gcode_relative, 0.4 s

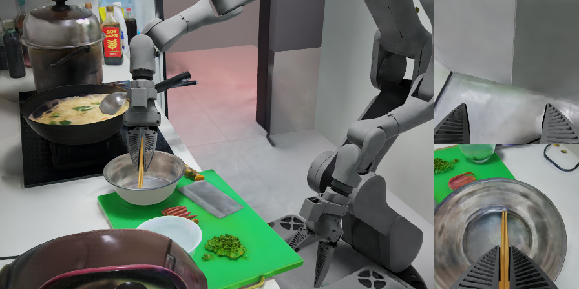R 702 -137 73, 32 49 -81, 84 -55 0, 14. L 430 232 -168, 49 0 -87, -2 -100 -2, 119. Base. Camera 1273 1050 785, -51 -74 -44, -82 57 0

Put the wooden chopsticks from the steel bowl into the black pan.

T1 G91 G1 X-0.4 Y0.5 Z6.5 A0.0 B-0.2 C0.0 S6.9
